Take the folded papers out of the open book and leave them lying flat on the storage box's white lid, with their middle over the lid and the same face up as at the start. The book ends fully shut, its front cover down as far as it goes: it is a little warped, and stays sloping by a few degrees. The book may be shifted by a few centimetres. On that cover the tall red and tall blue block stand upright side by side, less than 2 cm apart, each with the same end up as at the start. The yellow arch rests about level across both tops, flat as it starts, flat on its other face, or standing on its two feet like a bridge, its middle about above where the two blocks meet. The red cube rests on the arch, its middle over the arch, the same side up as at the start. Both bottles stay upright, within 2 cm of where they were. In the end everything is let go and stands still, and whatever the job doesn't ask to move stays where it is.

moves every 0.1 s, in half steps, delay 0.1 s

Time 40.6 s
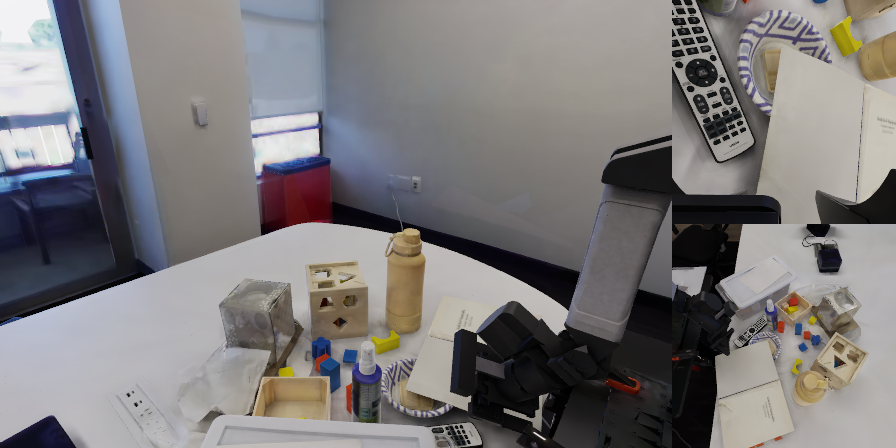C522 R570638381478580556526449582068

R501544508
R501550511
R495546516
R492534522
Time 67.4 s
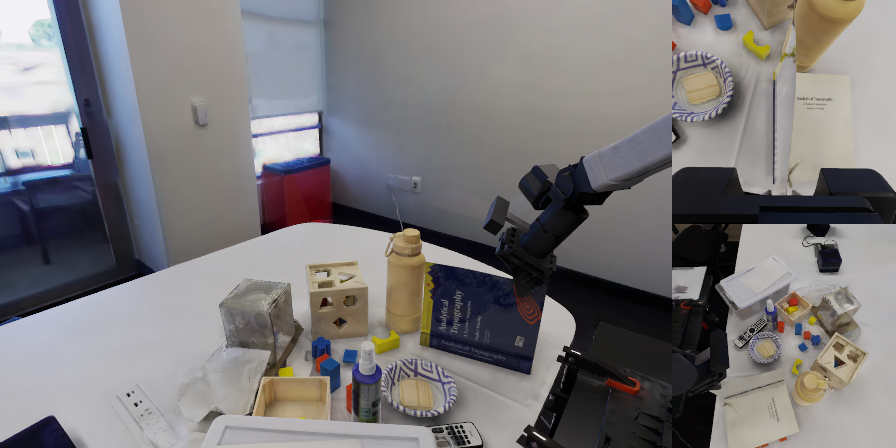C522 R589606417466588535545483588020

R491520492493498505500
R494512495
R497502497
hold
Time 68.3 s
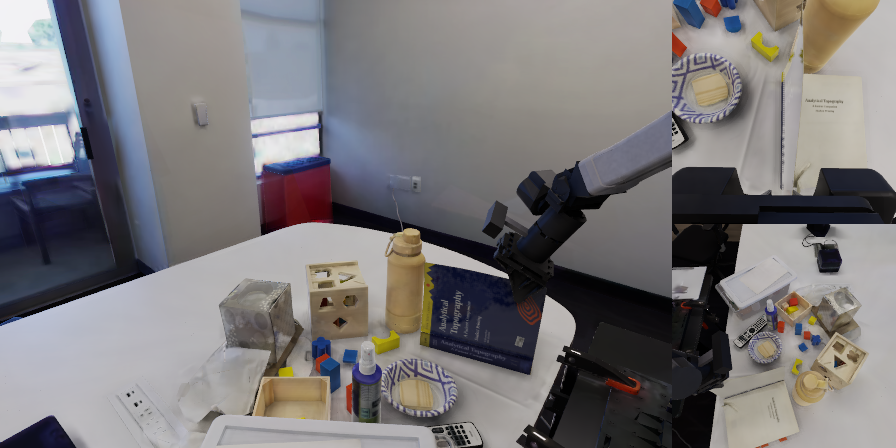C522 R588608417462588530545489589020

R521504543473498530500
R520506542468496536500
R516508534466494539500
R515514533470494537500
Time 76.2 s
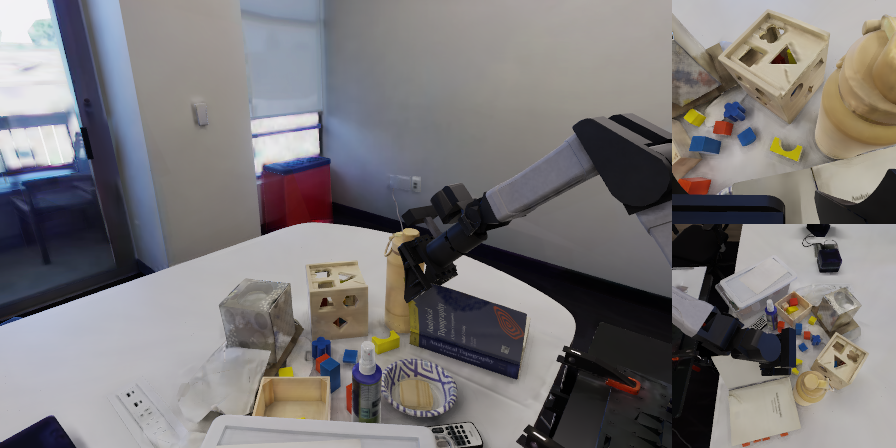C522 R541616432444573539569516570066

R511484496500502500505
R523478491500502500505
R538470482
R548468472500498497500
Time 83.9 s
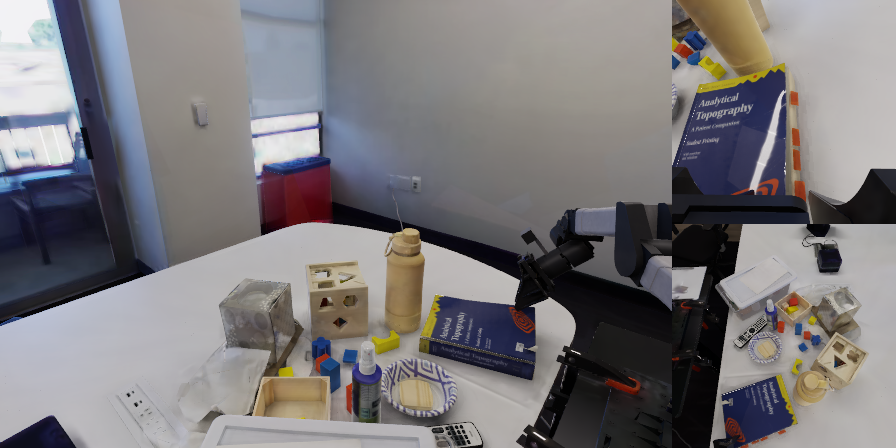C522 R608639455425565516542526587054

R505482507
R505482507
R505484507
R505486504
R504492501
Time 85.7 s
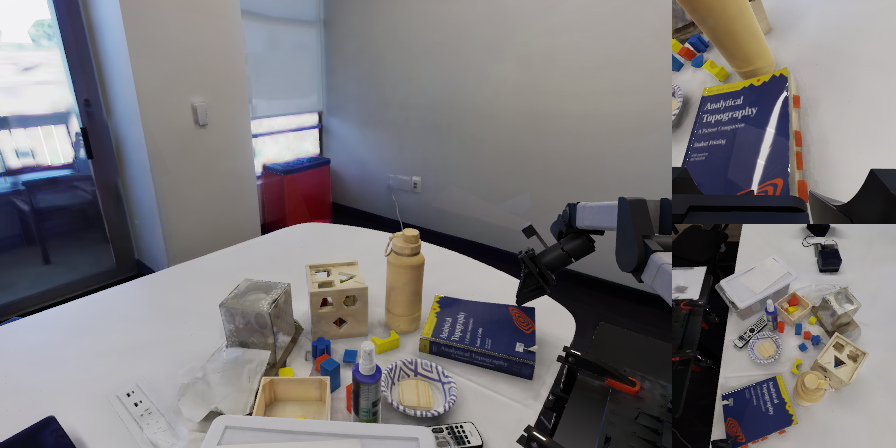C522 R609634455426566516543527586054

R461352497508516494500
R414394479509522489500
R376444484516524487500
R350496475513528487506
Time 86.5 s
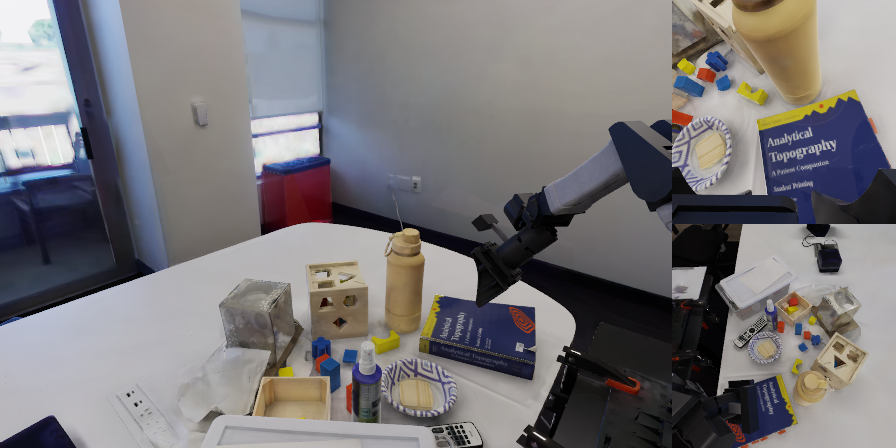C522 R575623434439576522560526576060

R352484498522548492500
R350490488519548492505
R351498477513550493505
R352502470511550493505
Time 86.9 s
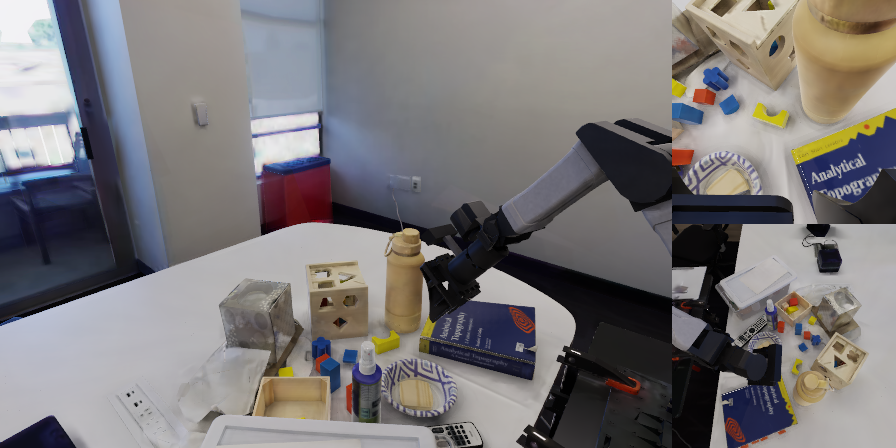C522 R550625427450579535572515567063

R354510464508552491500
R357522463505552491500
R362534460502552488500
R384546452496548486500
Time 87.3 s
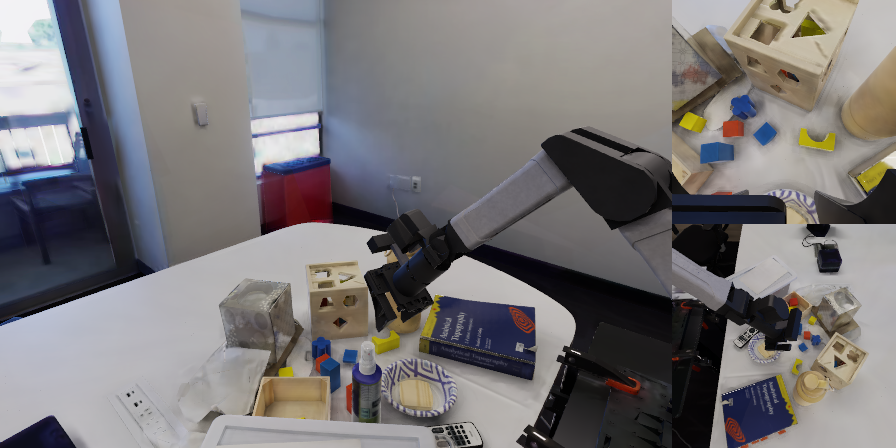C522 R522625419460578548583509555065

R405550449494546482500
R427548453493542484505
R442546458494538482505
R463546462493532484500
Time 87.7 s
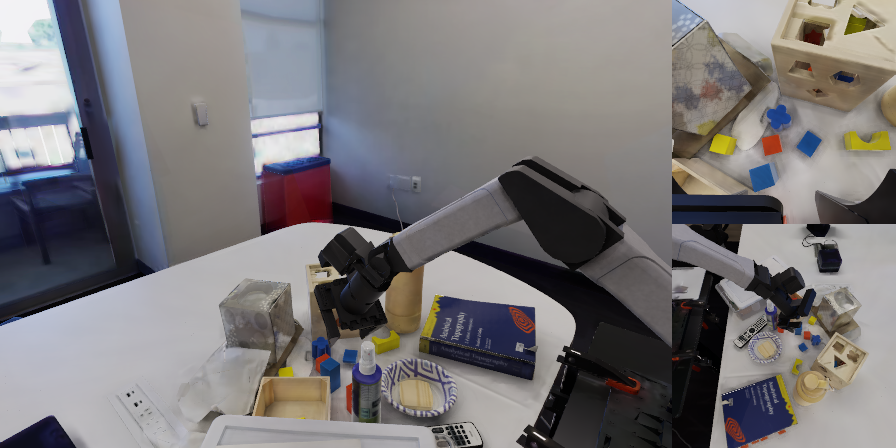C522 R501628411471579554591506540069

R477548468493526484500
R502550476491520485500
R513552484493514487500
R520544488493510489500
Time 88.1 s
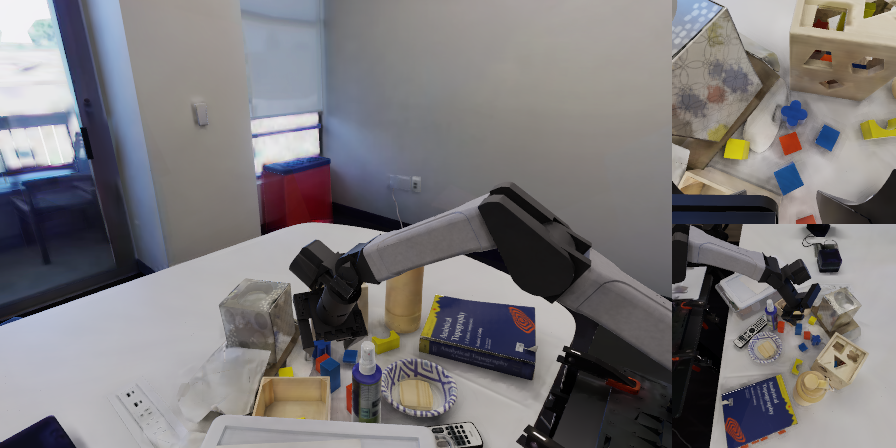C522 R494631408480581556595503530070

R512534492496506492500
R505524494497504495500
R501522496
R501522496
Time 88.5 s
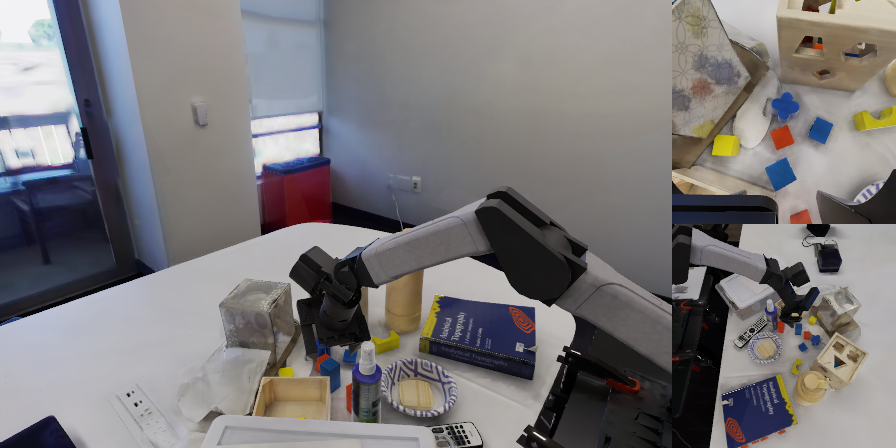C522 R496633407484582555596500527070

R502524494
R504524493
R504516493
R498504496
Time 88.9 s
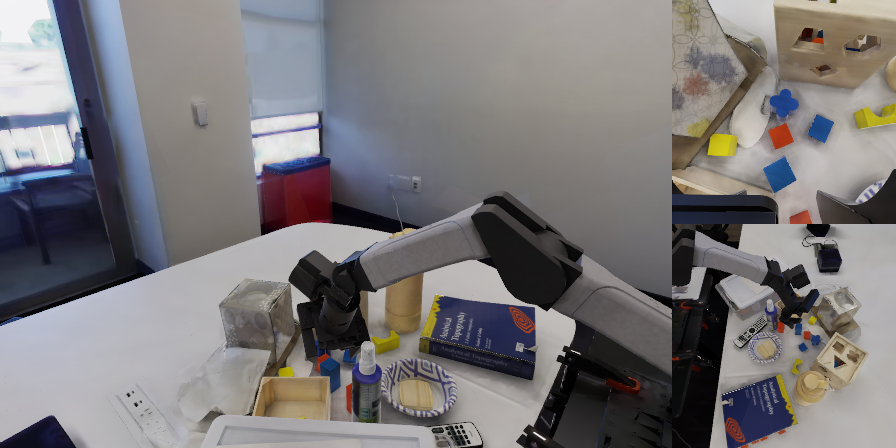C522 R497636407486583555596499527070

R496494499
R493492499
R494494501
R496494502
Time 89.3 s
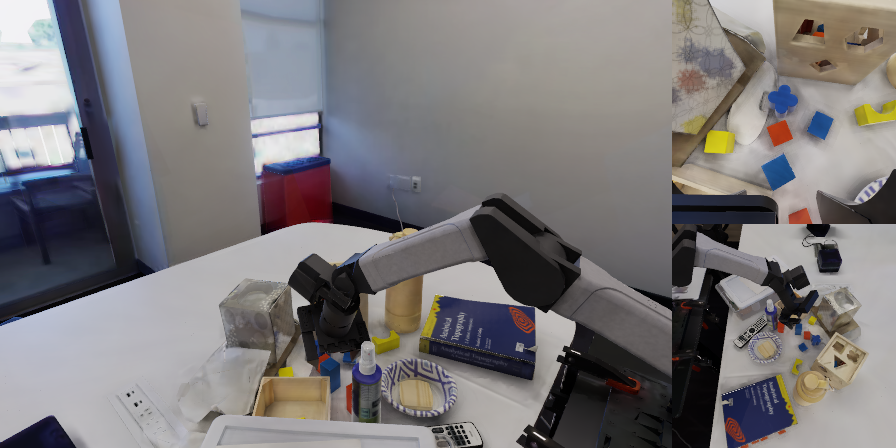C522 R497637406487583554596498527070

R497494503
R497494503
R497494503
R497496503
R497496503
R497496503
R497496503
R499496502
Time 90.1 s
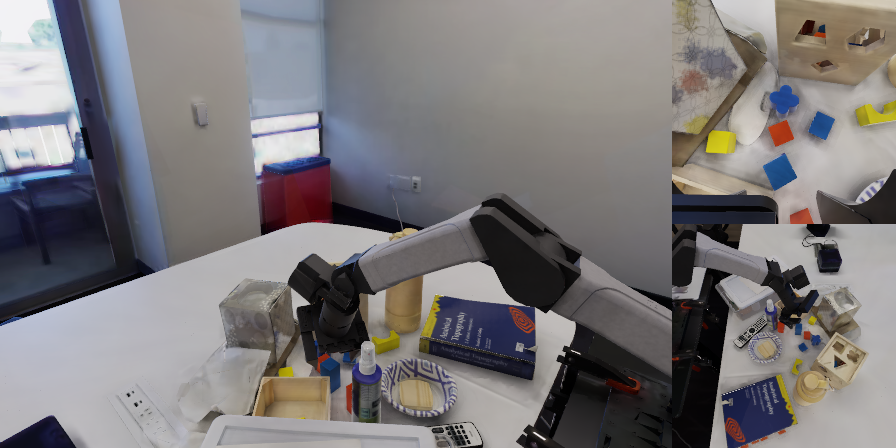C522 R496637406486583554596499527070

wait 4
R501504506
R501510508
R499520514
R499528517
R497540516
R503552515
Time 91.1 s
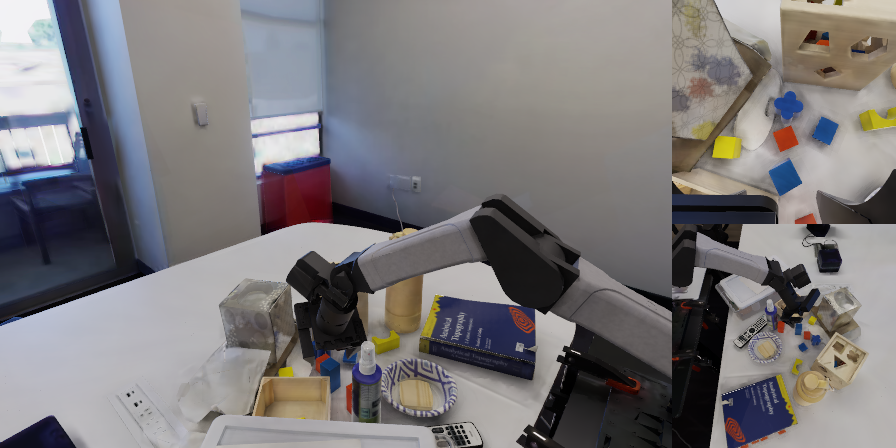C522 R494636408484582556596501527070

R509562515497498495500
R511562514498498493500
R511552514497500495500
R507544513
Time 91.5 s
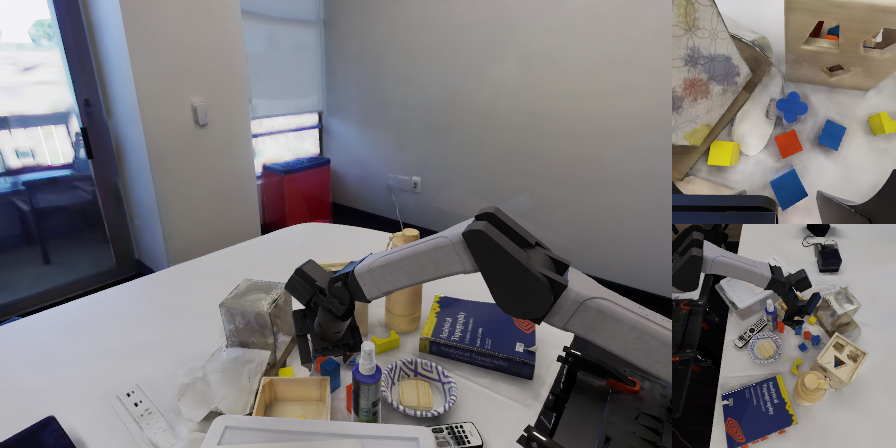C522 R493641409484581556596500527070

R507532511
R513528506
R517528501495498493500
R517528501495498493500
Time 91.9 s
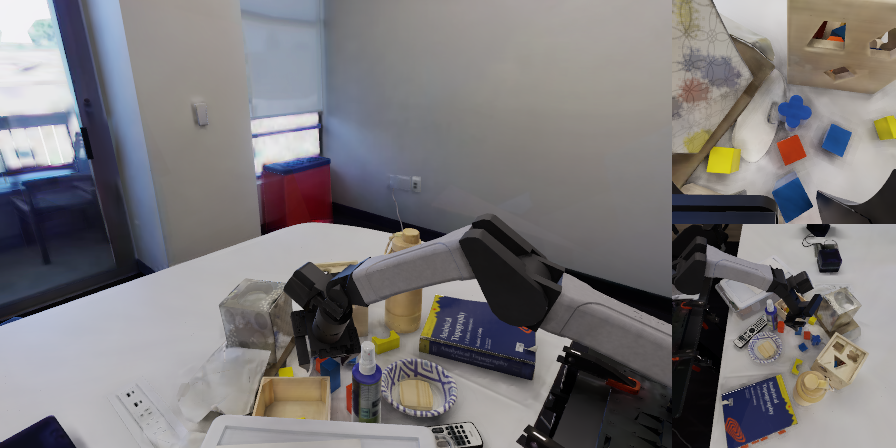C522 R492642411483581556596501527070

R517528501495498493500
R517528501495500493500
R517528501497500495500
R515522497497500495500
R509512495
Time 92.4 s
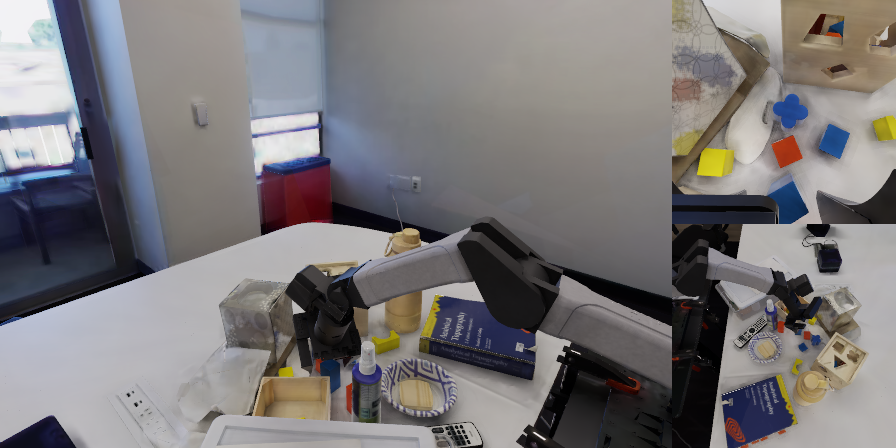C522 R493644412485581556596500527070

R505508491
R504506493
R504506493
R502506494
R502504494
R498502496
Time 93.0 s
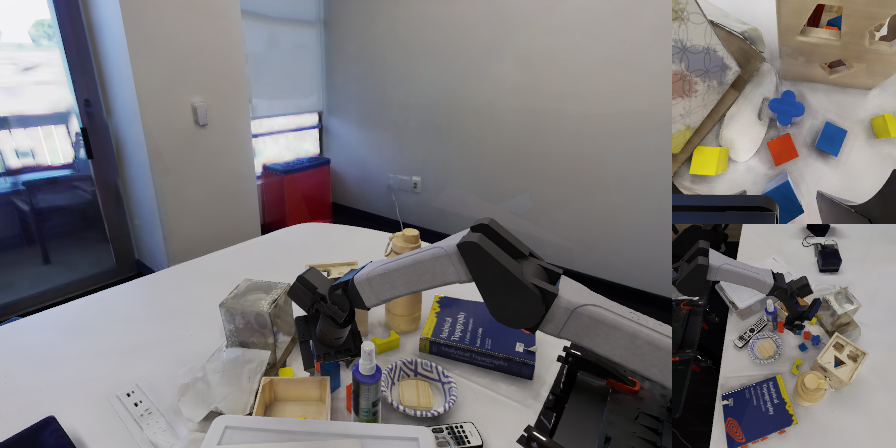C522 R494645411486582555596499527070

hold
hold
hold
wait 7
R499498502499500502460
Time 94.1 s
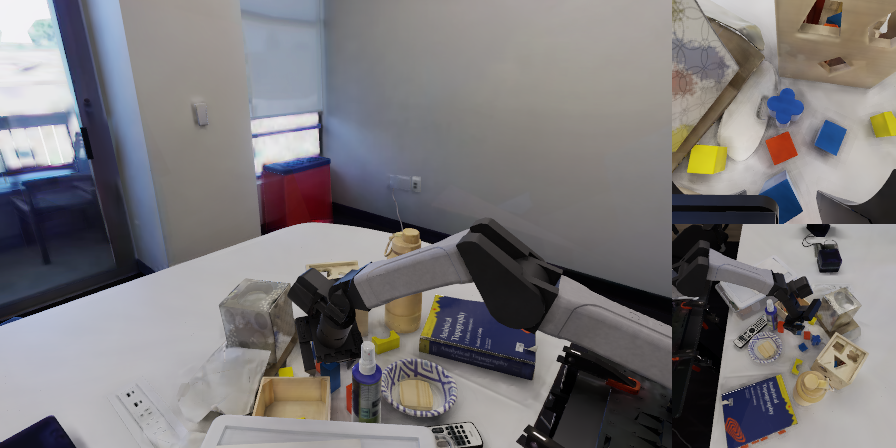C522 R495646411486582555596499527070

R499498502499500502460
R499498502500500500462
R497498500500500500483
R497498500500500500484
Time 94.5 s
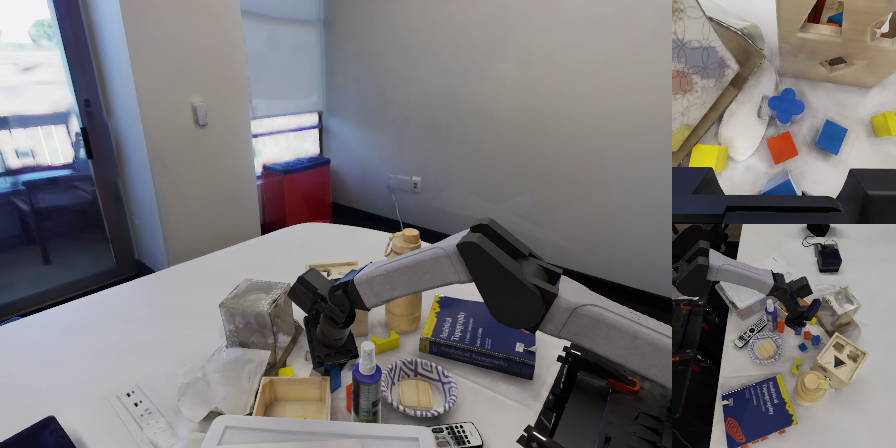C522 R495646411486582555596499527036

R500498500500500500484
R500498500500500500484
R502498501
R500488500
R500478500
R500462500
R500444500
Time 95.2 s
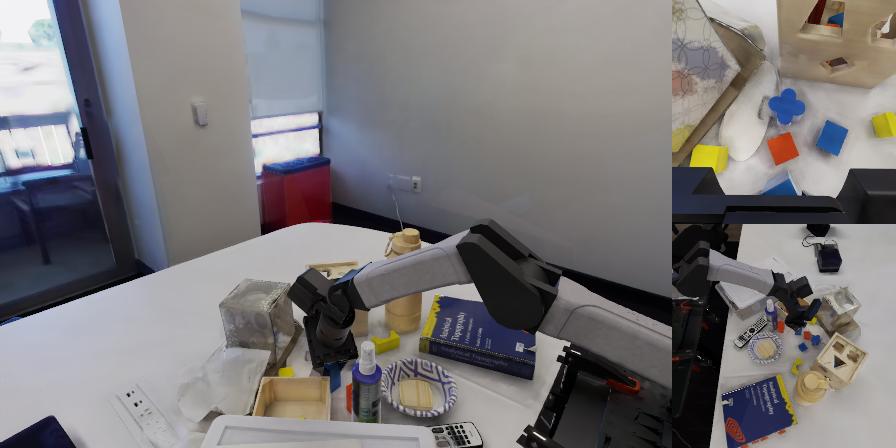C522 R495646411486582555596499527036

R500432500
R497420503
R493416505
R484412510505500509490
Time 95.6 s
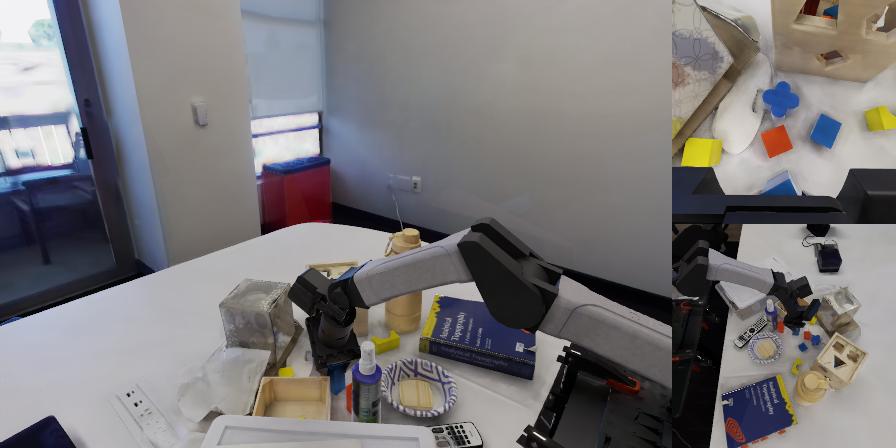C522 R497646409489584553596495527036

R477414512507500511490
R476420514508500512490
R479428514507500511490
R480432515507500511490
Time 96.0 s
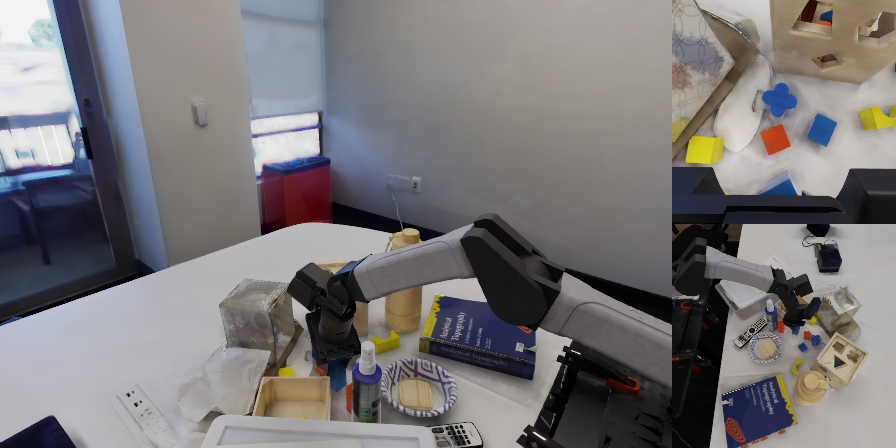C522 R497643409490585552596495527036

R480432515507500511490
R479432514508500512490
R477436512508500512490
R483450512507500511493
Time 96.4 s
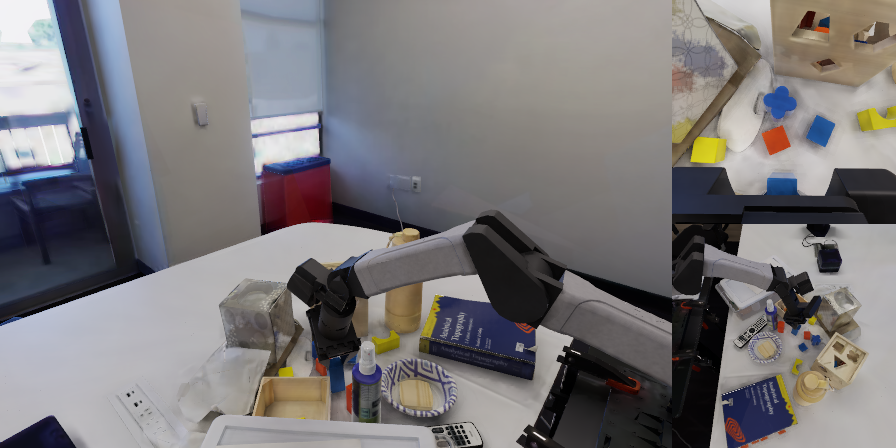C522 R496639410488584553596496527021

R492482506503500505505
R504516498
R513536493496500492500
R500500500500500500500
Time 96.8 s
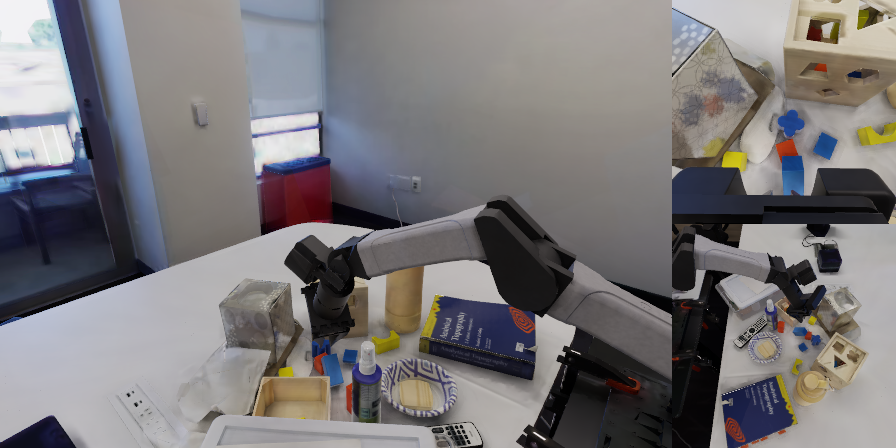C522 R493630412483581556596502527018

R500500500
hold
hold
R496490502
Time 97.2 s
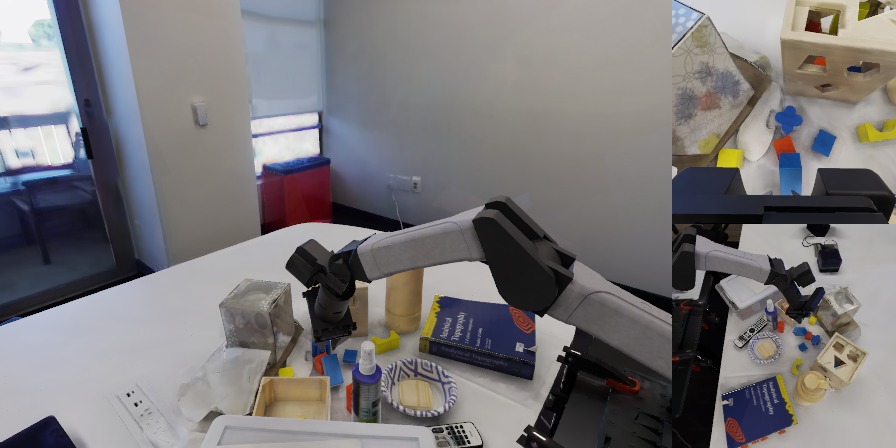C522 R494632411484581556596501527018

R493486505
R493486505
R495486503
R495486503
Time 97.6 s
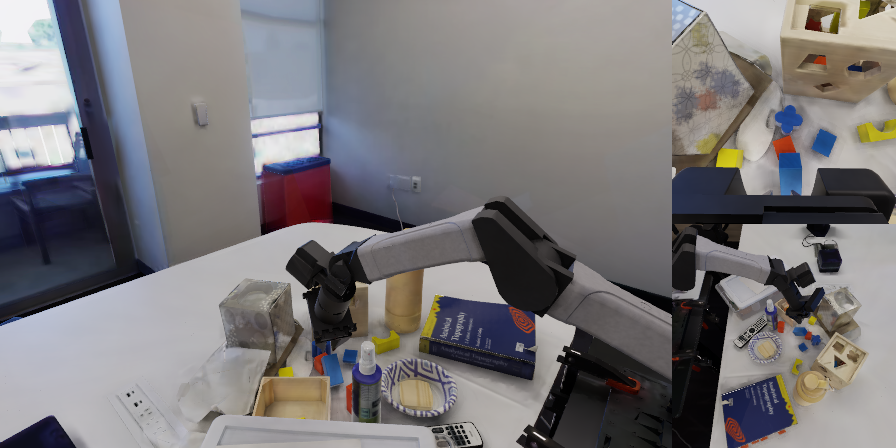C522 R494632412483581556596501527018

R498496506498498499518
R502504510497496497518
R506514515493494496523
R517538517489492491511
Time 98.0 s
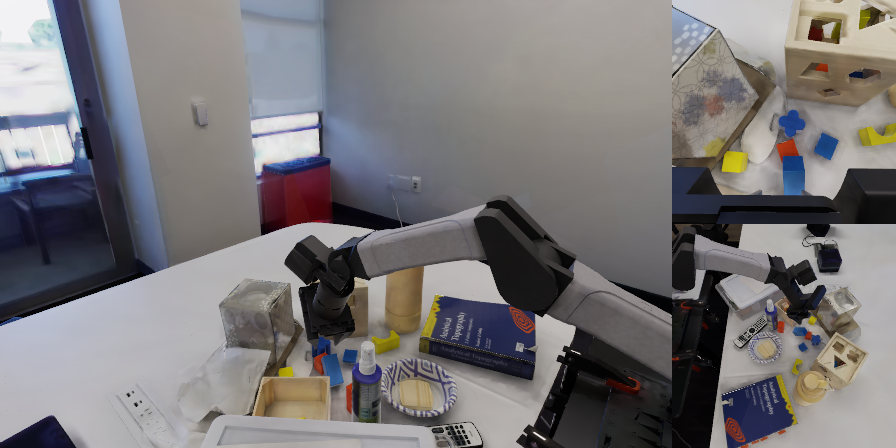C522 R492629412481580557596503528040

R527562514486494486515
R536590506484494482505
R540610489484494479505
R539616478484494479500
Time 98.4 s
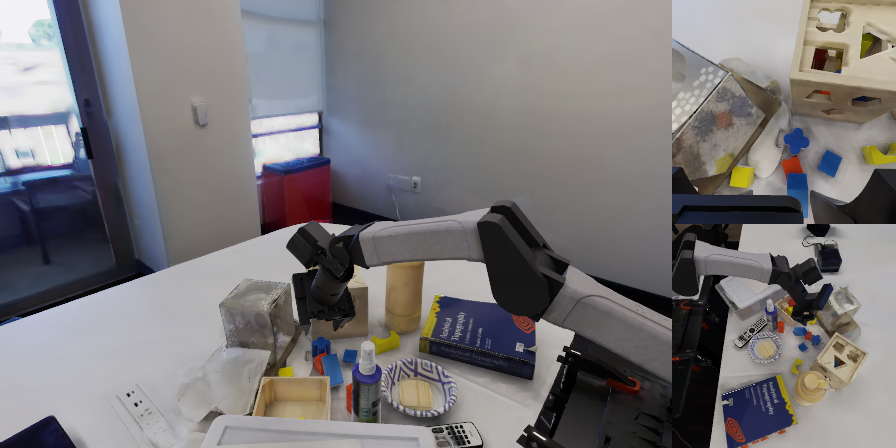C522 R490627418478580556595506530057

R529608477485496483500
R525604482489498486500
R521604484490498487500
R517598488493498489500
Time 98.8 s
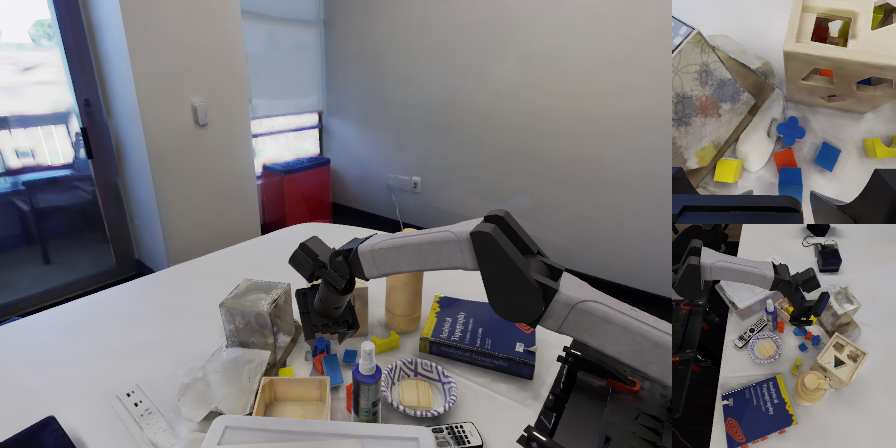C522 R493635416481583553595503531057

R512586492494498492500
R509574492495498493500
R508562494495498493500
R509554492495498493500
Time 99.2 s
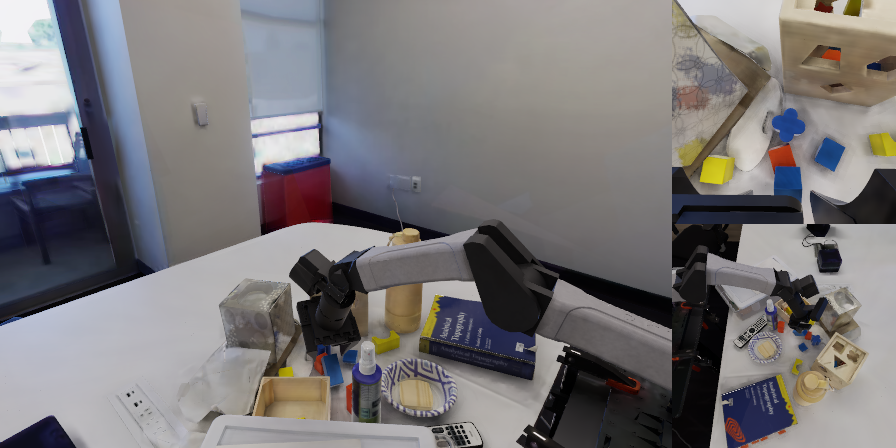C522 R493640416482583552595501531057

R511552493495498493500
R514554489494498492500
R517554488494498492500
R517554488494498492500
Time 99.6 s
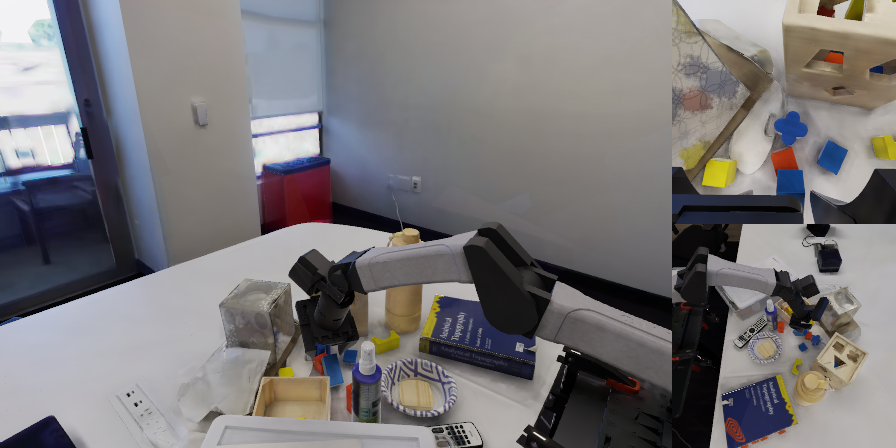C522 R492640416481583553595502531057

R517552488494498492500
R516544490495500493500
R511526493
R504506498
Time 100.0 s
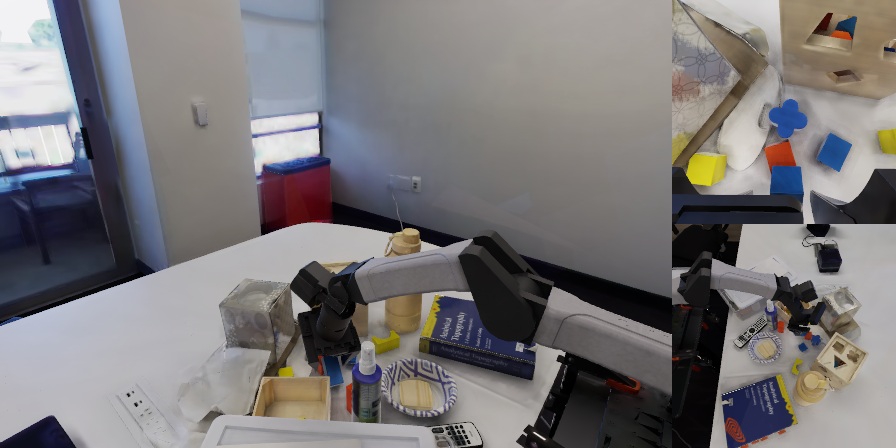C522 R494647415483585550595500531057

R499494502
R497494503
R499492502
R497492503
R499492504
R497492503
R497492503
R497492503
R497492503
R499492502
R497492503
R500492503
R497492503
R499494502
R499494502
R499494502
R499494502
R499494502500500500462
R499494502500500500462
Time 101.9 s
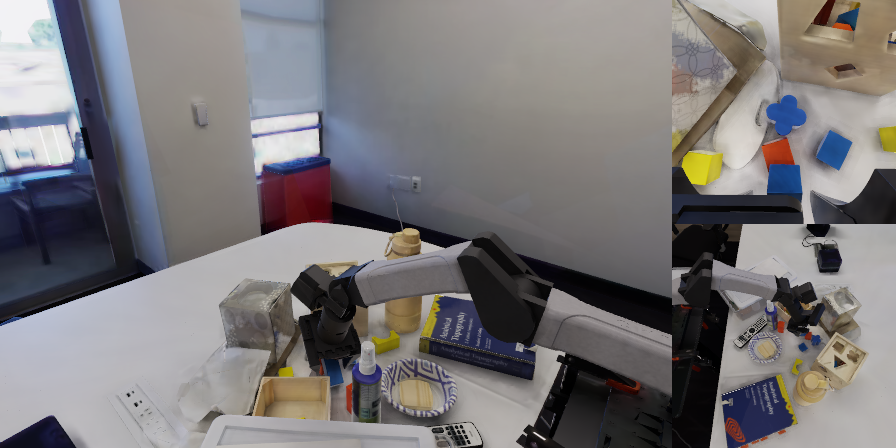C522 R495648414484585550595500531051

R499494502500500500475
R500498503500500500493
R503502500501500498494
R503502500500500500494
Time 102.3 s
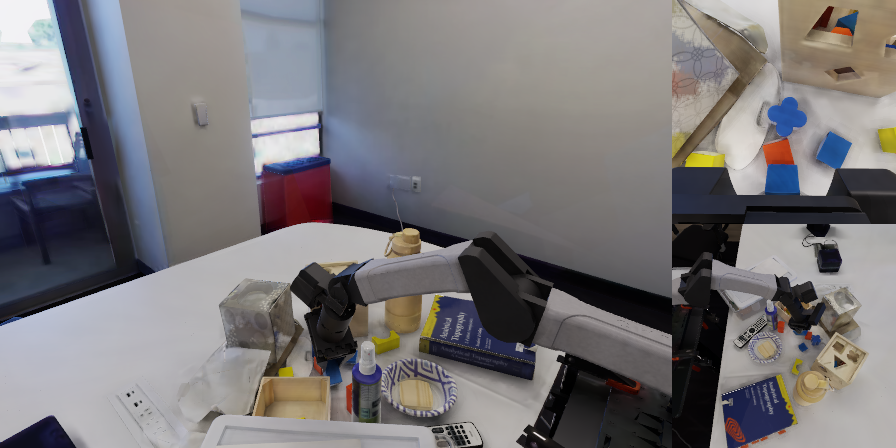C522 R494647414484585550595500531026

R502486501501500498504
R502468501503502500490
R502428501506504499490
R500390503507506501490
R517352517514510501504
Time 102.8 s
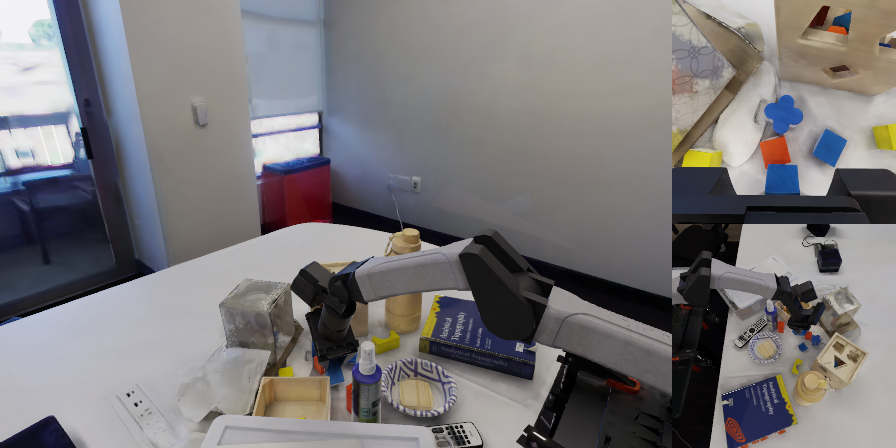C522 R496645414485585550595498531026

R534330528520514501500
R571346545525520497500
R599370565530526498500
R629406576534532497490
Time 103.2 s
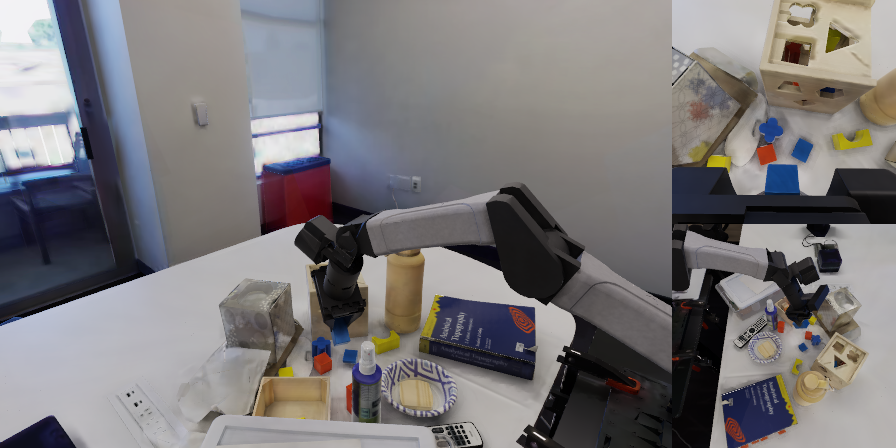C522 R501620417488581558597496525026

R638424584538534495490
R640448578546538494504
R638458571555540496500
R637486557562544497500
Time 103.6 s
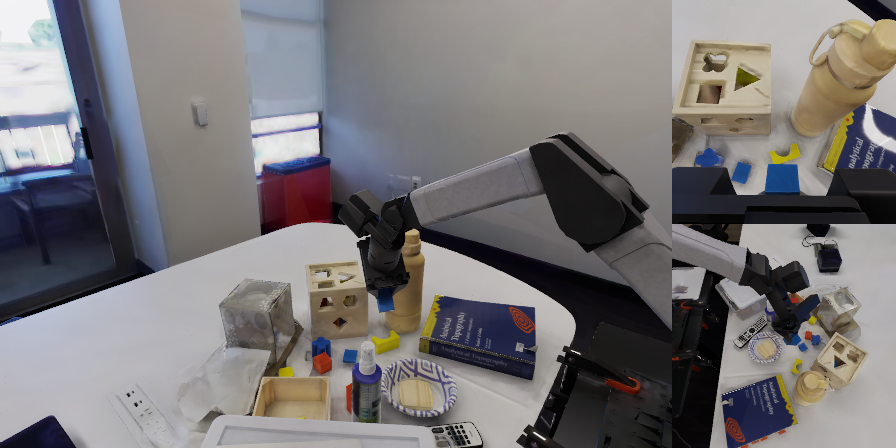C522 R526611427505571570599488505026

R634506550569548497490
R628524545574550498490
R625532540575552499490
R612524537573548503504
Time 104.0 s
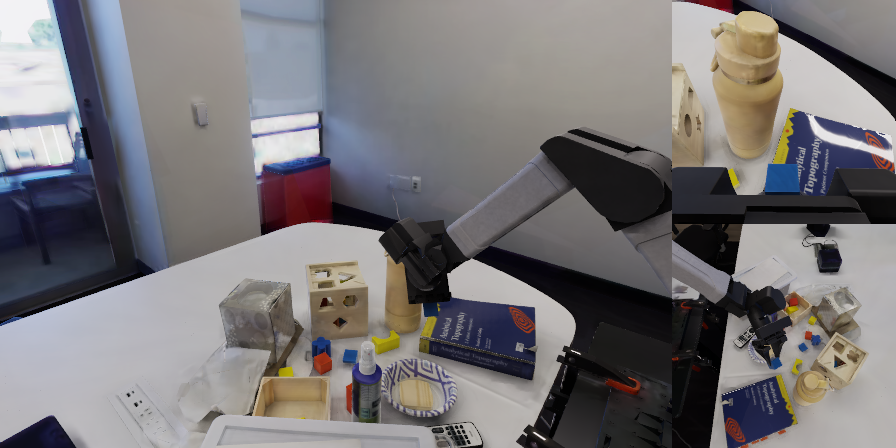C522 R550618431526550582596482480026

R600526535570546503500
R592534523558540501500
R585538513550536499490
R562534507538526500490
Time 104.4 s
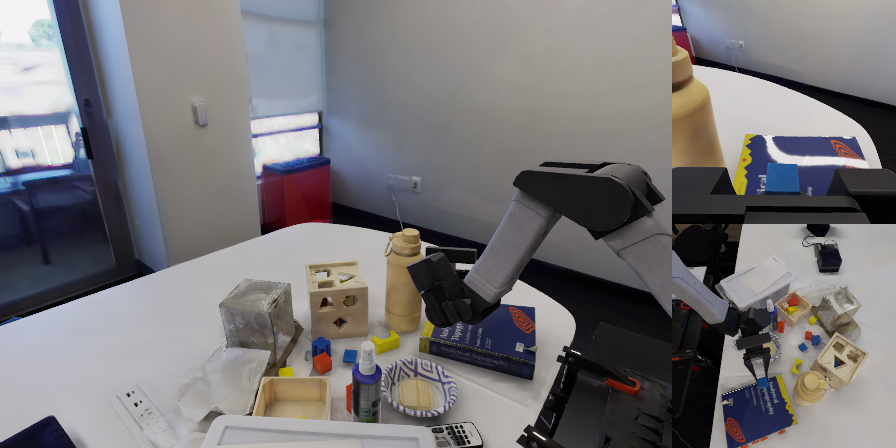C522 R566624435545525586589490456026

R537532505529518503504
R520524501519510502500
R510520498512506502500
R507514498507504501490
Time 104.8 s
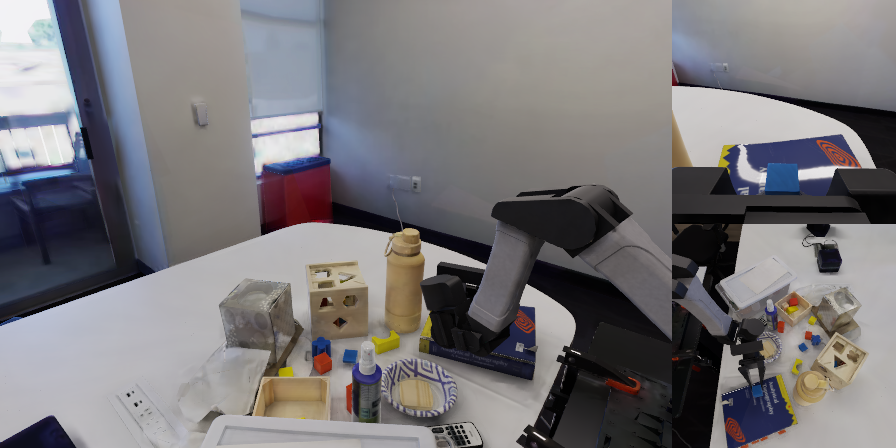C522 R572629436552514584586496448026

R504512498
R505514497
R507516495501502498504
R508520494
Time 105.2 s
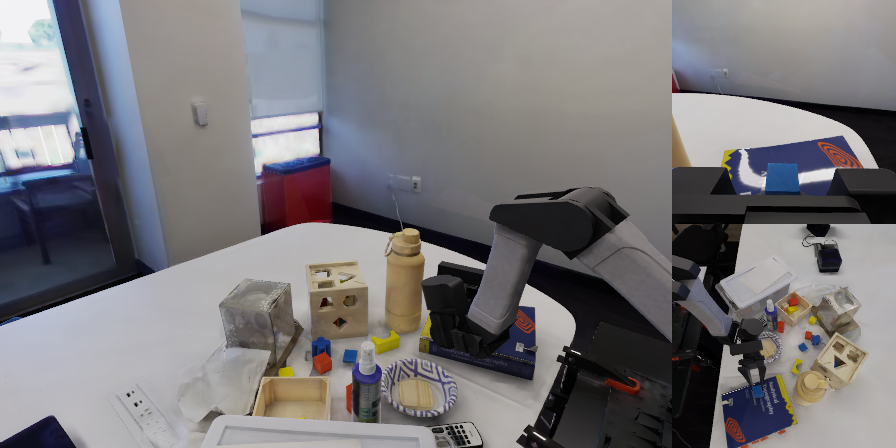C522 R572628436552512584585499448026

R508520494
R506518492
R504510495500502497490
hold
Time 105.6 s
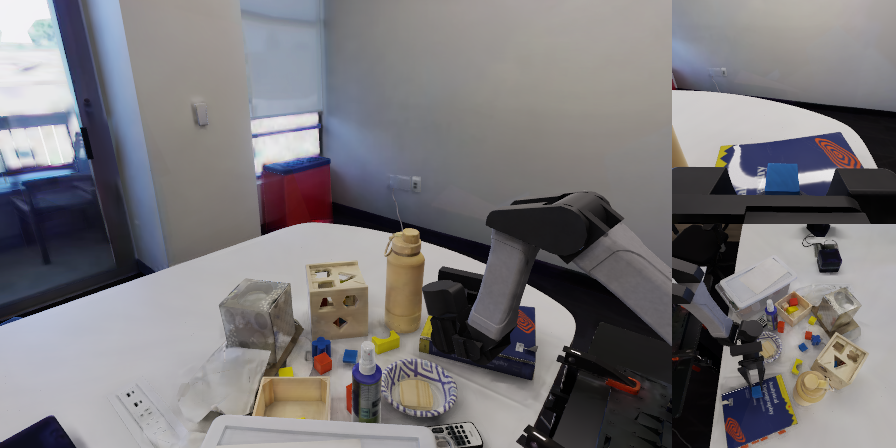C522 R573631436553512584585497447026

R499498502500500500504
hold
hold
R497500500500498500490
